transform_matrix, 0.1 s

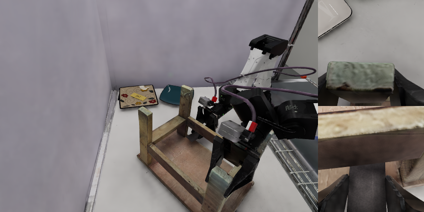R 389 -78 62, 83 49 -27, 50 -87 -2, 37. L 432 247 229, 73 61 -32, 63 -77 -2, 48. Camera 583 472 644, -5 -79 -61, -100 6 0
right matrix: 0.242 0.499 0.832 0.389 0.117 -0.867 0.485 -0.078 0.963 -0.020 -0.268 0.062; gripper: 0.037
left matrix: 0.259 0.632 0.731 0.432 0.182 -0.775 0.605 0.247 0.948 -0.024 -0.316 0.229; gripper: 0.048

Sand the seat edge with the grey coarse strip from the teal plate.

right matrix: 0.255 0.476 0.842 0.392 0.127 -0.879 0.459 -0.084 0.959 -0.010 -0.284 0.059; gripper: 0.000
left matrix: 0.260 0.631 0.731 0.431 0.182 -0.776 0.604 0.247 0.948 -0.024 -0.316 0.230; gripper: 0.005
